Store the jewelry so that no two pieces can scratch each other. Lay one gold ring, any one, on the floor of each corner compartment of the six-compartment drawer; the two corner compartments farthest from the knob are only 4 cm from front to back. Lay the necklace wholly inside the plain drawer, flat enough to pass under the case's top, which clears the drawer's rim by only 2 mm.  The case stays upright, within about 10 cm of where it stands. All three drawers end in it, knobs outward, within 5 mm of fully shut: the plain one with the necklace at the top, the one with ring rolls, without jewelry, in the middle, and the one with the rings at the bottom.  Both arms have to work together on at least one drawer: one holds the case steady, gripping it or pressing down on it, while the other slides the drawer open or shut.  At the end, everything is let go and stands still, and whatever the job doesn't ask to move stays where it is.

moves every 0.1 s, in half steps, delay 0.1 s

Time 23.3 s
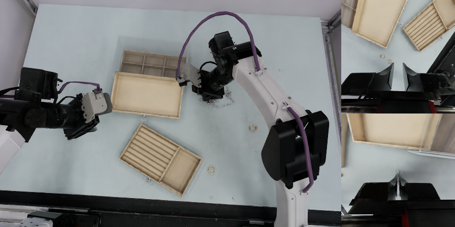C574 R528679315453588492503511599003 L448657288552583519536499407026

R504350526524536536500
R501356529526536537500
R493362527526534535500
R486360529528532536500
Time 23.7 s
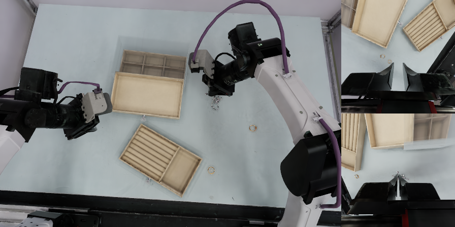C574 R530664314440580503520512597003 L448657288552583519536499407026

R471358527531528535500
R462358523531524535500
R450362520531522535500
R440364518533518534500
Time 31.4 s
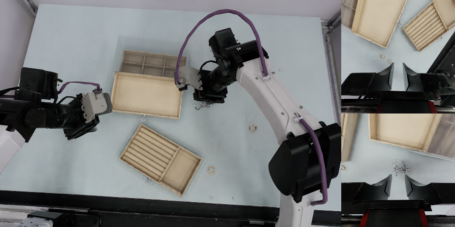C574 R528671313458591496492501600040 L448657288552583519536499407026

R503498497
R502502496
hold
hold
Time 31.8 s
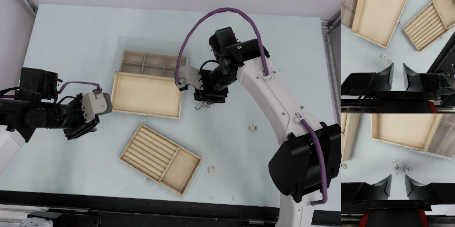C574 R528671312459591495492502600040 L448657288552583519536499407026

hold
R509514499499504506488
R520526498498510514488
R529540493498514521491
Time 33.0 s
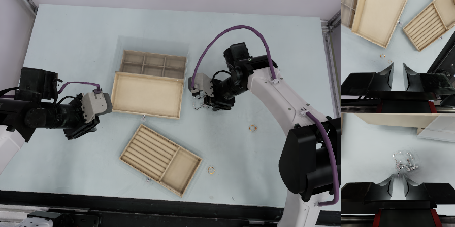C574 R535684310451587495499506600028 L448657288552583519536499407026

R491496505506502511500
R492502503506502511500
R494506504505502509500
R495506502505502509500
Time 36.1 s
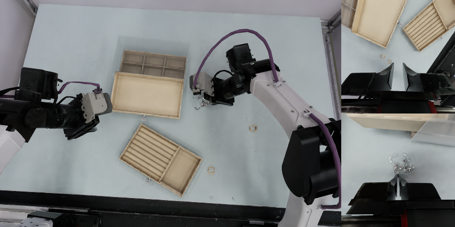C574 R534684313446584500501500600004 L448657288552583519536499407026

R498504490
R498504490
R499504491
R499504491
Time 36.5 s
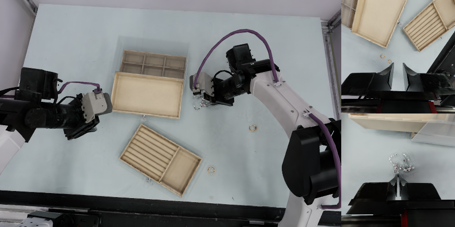C574 R534684312446584500501500600004 L448657288552583519536499407026

R499504491
R499496493
R497488492
R497480492
R496472494
R494466499
R491458505
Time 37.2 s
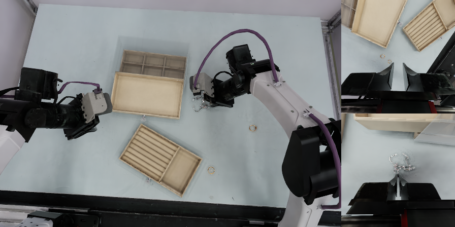C574 R534684310446584497501505600004 L448657288552583519536499407026

R493458512507500499500
R493458521511500500500
R494458530515500500500
R495458533517500501500
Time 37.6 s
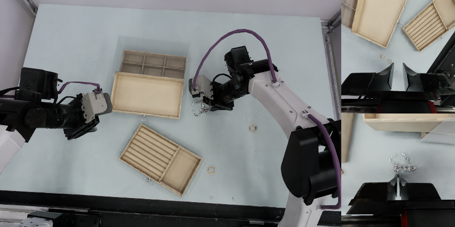C574 R533684307446584493501510600004 L448657288552583519536499407026

R494458534517500501500
R494458534517500501500
R495460533517500501500
R497466527515498500500
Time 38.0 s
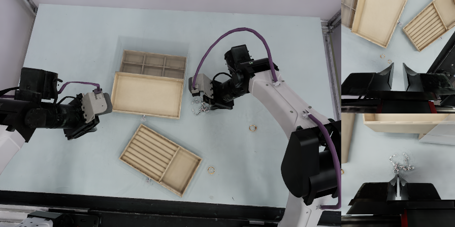C574 R533682309446584495502507600004 L448657288552583519536499407026

R500476515510500498500
R502484510507500499500
R504494506
R504502502
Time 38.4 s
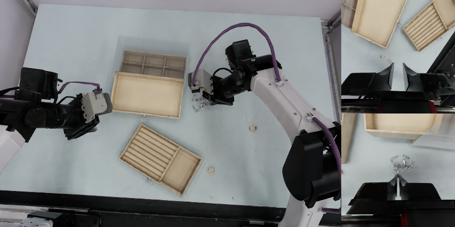C574 R532678311446584498501503600004 L448657288552583519536499407026

R504506500
R503506499
R503504499
R503504499
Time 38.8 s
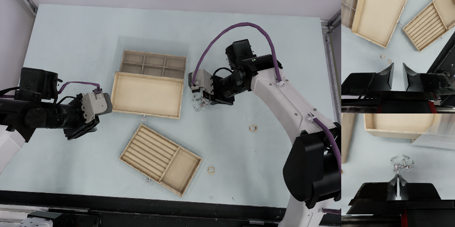C574 R533678311446584499501503600004 L448657288552583519536499407026

R501504498
R501504498
R501504498
R501504498
R501504498
R501504498
R501504498
R501504498
R501504498
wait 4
R497484501499502502500
R496466500499502506500
R493450501499504508500
R491432501500506511500
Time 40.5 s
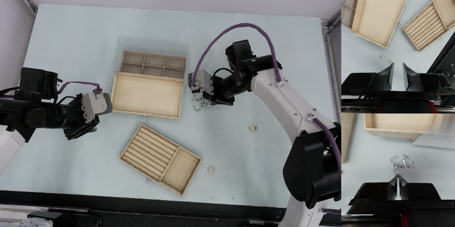C574 R533678310446584498502503600004 L448657288552583519536499407026

R486418503501506513500
R483410504501508518500
R485406500500508520500
R486406496498510521500
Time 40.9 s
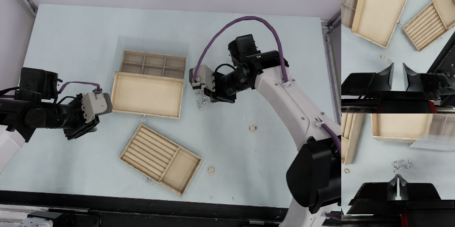C574 R531669311443582501503501600004 L448657288552583519536499407026

R492406494498510521500
R493402495498512521500
R496402494498512521500
R494402493498512521500
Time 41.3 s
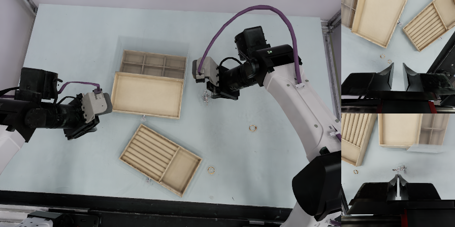C574 R531660310439579503507501600004 L448657288552583519536499407026

R494402493498510521500
R494402493498510521500
R490404493497510523500
R486404492497510523500
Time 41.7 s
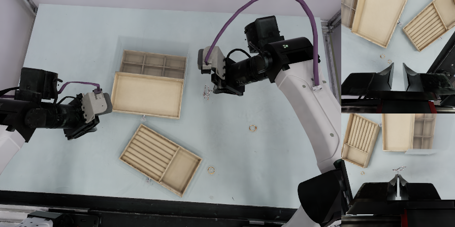C574 R530648310434575507511501599004 L448657288552583519536499407026

R471408492499512523500
R459410494500512522500
R441422497500512522500
R424428505502512520500
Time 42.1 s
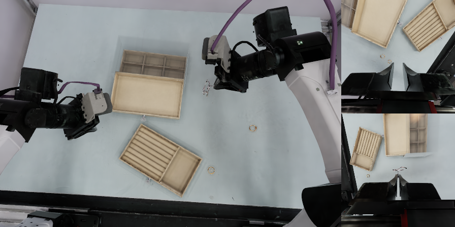C574 R529640310431572510517502599004 L448657288552583519536499407026

R406442506503510519500
R400448510503510519500
R402450517506512518500
R407452524508514517500
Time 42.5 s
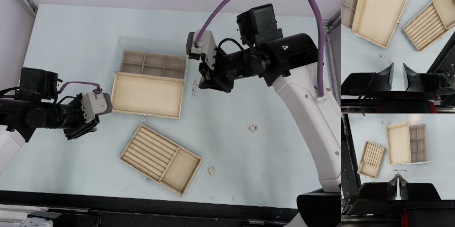C574 R515635308427568512521505598004 L448657288552583519536499407026

R409462529509516515500
R411470530510516513500
R410478533511516511500
R409486535509518510500
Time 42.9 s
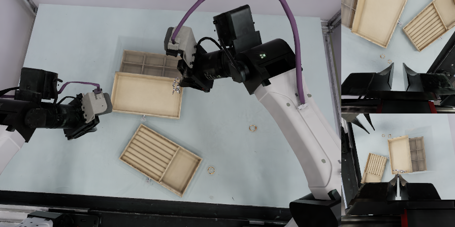C574 R504632309425564516524505597004 L448657288552583519536499407026

R408492537509518510500
R407500539507518509500
R407504541506518511500
R408504542506518511500
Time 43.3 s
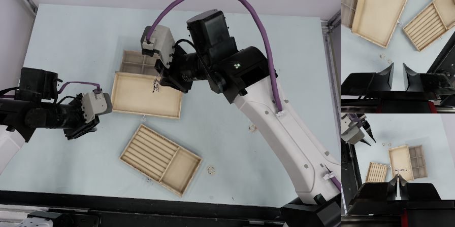C574 R490632309424562521529504596004 L448657288552583519536499407026

R431498540507514509500
R436494538507514509500
R441492538509514508500
R439494535508512508500
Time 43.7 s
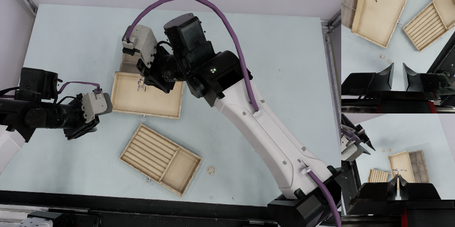C574 R482633311424560525534504594004 L448657288552583519536499407026

R446498529508510508500
R452500527506508507500
R460500527506508507500
R461500529506508507500
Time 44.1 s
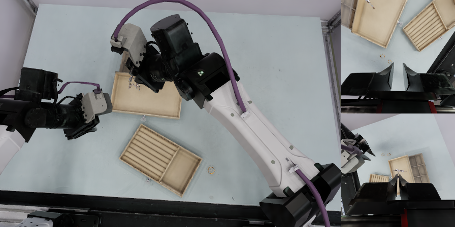C574 R477633312424559527536503593004 L448657288552583519536499407026

R460500527506508507500
R459498524506506507500
R459496524508506508500
R459494524508506508500
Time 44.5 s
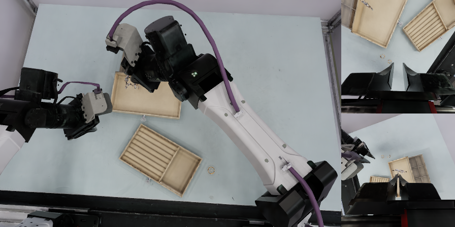C574 R474634312424558528537504593004 L448657288552583519536499407026

R466496525508506506500
R472496525507506505500
R477496523507504505500
R479496524507504505500
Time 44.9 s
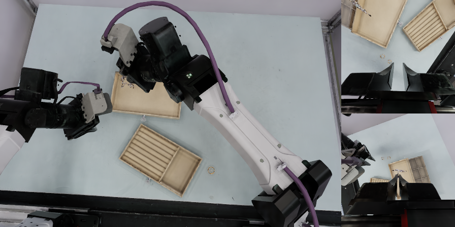C574 R472634313424558529538503592004 L448657288552583519536499407026

R480496522507504505500
R480496522507504505500
R481498518505502504500
R487498510
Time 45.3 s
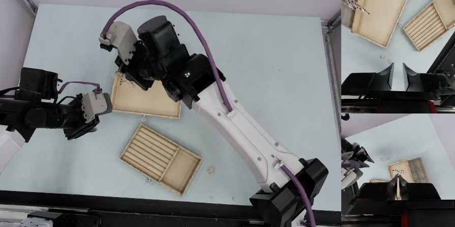C574 R471634315424557532539502592004 L448657288552583519536499407026

R493496506
R499496502
R500496500
hold
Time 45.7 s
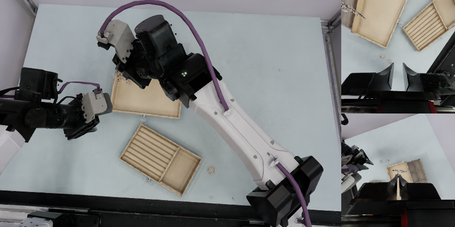C574 R470633316423555532540501592004 L448657288552583519536499407026

hold
hold
hold
hold
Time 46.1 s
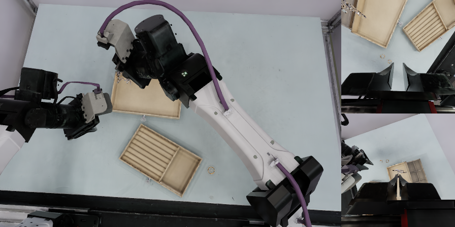C574 R470633316423555532540501592004 L448657288552583519536499407026

hold
hold
hold
hold
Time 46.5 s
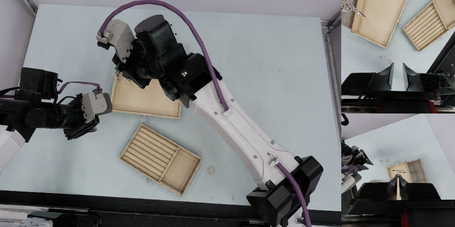C574 R470633316423555532540501592004 L448657288552583519536499407026

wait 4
R496514494
R490528487499498497500
R484542482498496495500
R481548479498494495500
R484546482498496495500
R490554487499496493500
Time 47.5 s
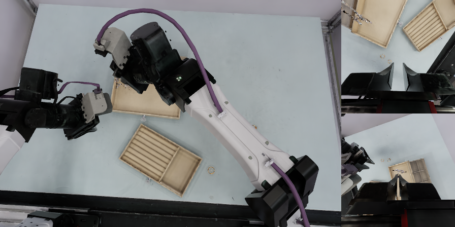C574 R467638313423557529537503593004 L448657288552583519536499407026

R508558492498498490500
R520560498498500488500
R538560499497500486500
R549552501498500484500
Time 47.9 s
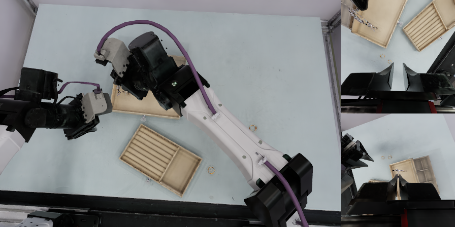C574 R468645311425561527537504593004 L448657288552583519536499407026

R556542502500500485500
R562536502500500485500
R572536504500502485500
R576530506501502483500
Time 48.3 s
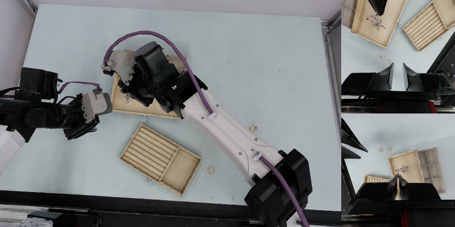C574 R473656309430568523535505593004 L448657288552583519536499407026

R575526503501502483500
R571522502501500483500
R571524497501500483500
R573530496499500482500
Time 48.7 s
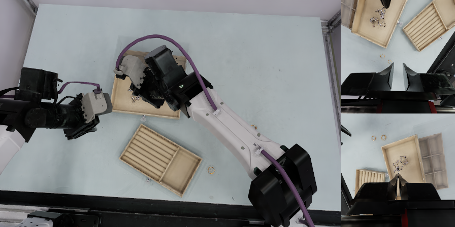C574 R480663309435573522536504593004 L448657288552583519536499407026

R574532494497500481500
R571530496497500481500
R564524497497502481500
R561526495496502483500
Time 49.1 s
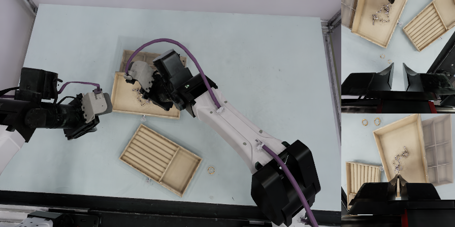C574 R488670309441578520536503593004 L448657288552583519536499407026

R551520493497500486500
R546518494497500488500
R540512493496500490517
R533506494497502492517
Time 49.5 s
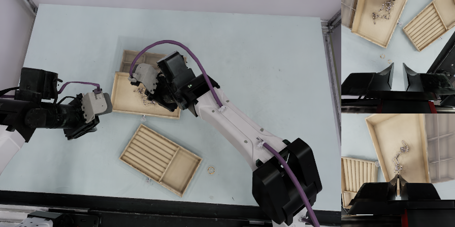C574 R491672309444580519535502594007 L448657288552583519536499407026

R531504494497502492513
R528504495497502492500
R527504494496502494500
R527504494496502494500
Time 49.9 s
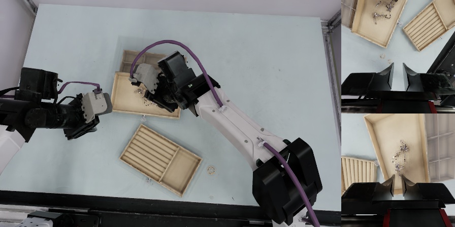C574 R492672309445581519535502594020 L448657288552583519536499407026

R524502495
R518498494
R510490498
R501462498
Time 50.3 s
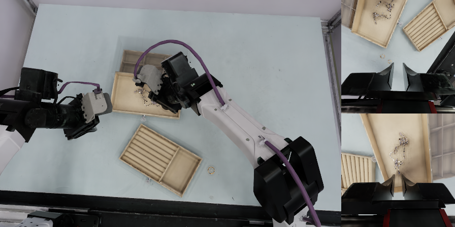C574 R495674308448583518536503593020 L448657288552583519536499407026

R498438499
R493418506507502509530
R486400513512506518530
R481388520519512532522
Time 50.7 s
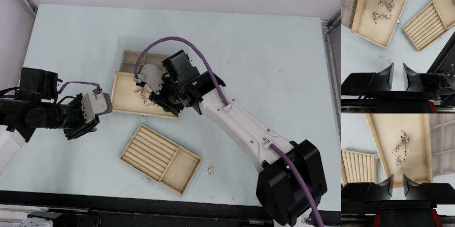C574 R496669307448583518536503593049 L448657288552583519536499407026

R477386523522518544500
R472390525523522553500
R465396526525522558500
R459406530525518554500
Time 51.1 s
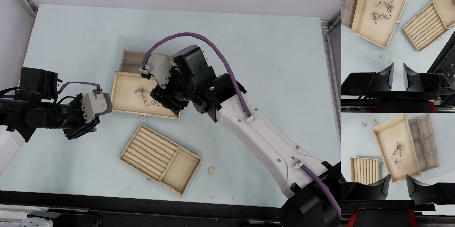C574 R497655309438572532546500589050 L448657288552583519536499407026

R457412530524514551500
R460430527519508538500
R467448521513504530500
R473462517508502521500
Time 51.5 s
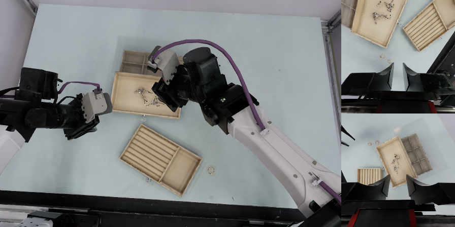C574 R494647311431559542552500586050 L448657288552583519536499407026

R478474510506500516500
R482476507505498513500
R482478506503498512500
R485480505504498510500
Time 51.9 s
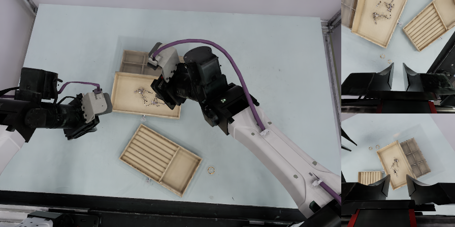C574 R493646312429556543552501585050 L448657288552583519536499407026

R488486503503498508500
R493490501
R496496500
hold
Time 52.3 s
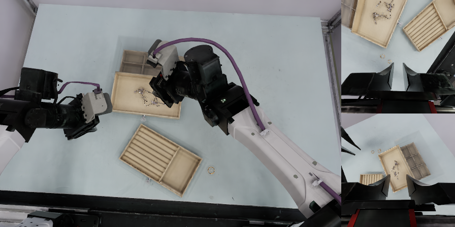C574 R491644313427552543552502586050 L448657288552583519536499407026

hold
hold
R501514498495496491476
R500526496490492483476
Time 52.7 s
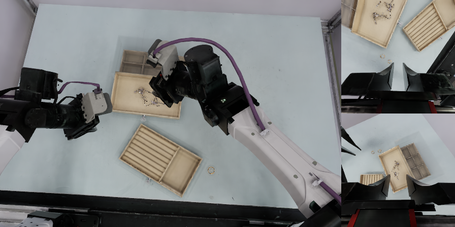C574 R491644313426552543552502586044 L448657288552583519536499407026

R498546495483486469483
R495562496479480458500
R495592491474476450500
R505618478467474440500
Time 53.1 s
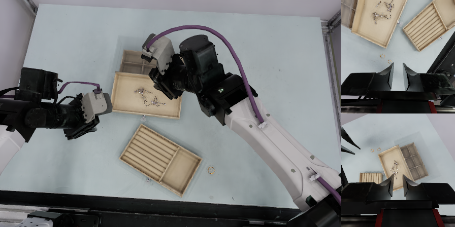C574 R491643315429559539548500588027 L448657288552583519536499407026

R509622469466474438500
R509616465469474435500
R513604464473476441500
R519596465478478445500
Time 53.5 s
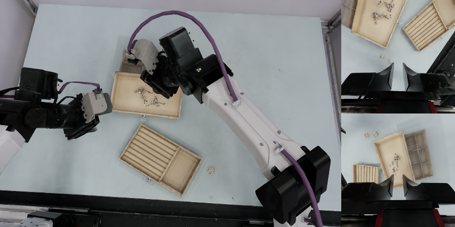C574 R489655315442578523537500593027 L448657288552583519536499407026

R525578467481484457500
R525570472485490468500
R519562476489494476500
R511558483493494482500
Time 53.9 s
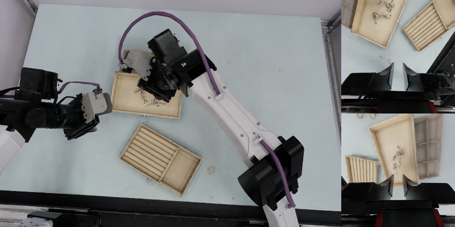C574 R491661313451586516533501594027 L448657288552583519536499407026

R509556484494494484500
R508562482492494483500
R507564483494496484500
R503562488495496487500
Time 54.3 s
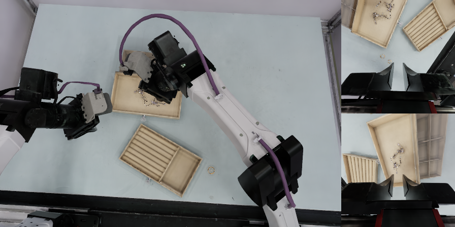C574 R491663312452587515532502595027 L448657288552583519536499407026

R503564488495496487500
R500558489497496488500
R499550491497496488500
R500548489497496488500
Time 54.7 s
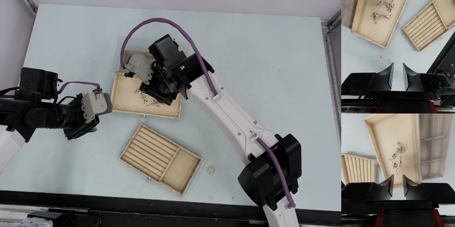C574 R492667312453587515532502595027 L448657288552583519536499407026

R500542489496496490500
R501542487496496490500
R503542488494496489500
R504542486494496489500
